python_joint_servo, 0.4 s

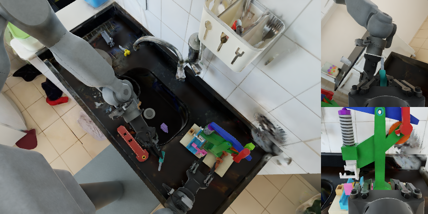R joints 2 18 -90 122 66 28 53, 486 -246 266, 93 10 -35, 10 -99 0, 46. L joints -51 -69 125 -107 -17 -33 -26, 339 -104 345, -13 -92 -36, -55 37 -75, 14. Camera 293 -157 1080, 23 25 -94, 73 -68 0
right.servo_j([0.040, 0.320, -1.579, 2.127, 1.145, 0.485, 0.929])
right.gripper.move(0.046)
left.servo_j([-0.882, -1.202, 2.174, -1.872, -0.305, -0.568, -0.446])
left.gripper.move(0.014)

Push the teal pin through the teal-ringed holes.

right.gripper.move(0.047)
left.servo_j([-0.717, -1.206, 2.079, -1.802, -0.543, -0.614, -0.423])
left.gripper.move(0.000)
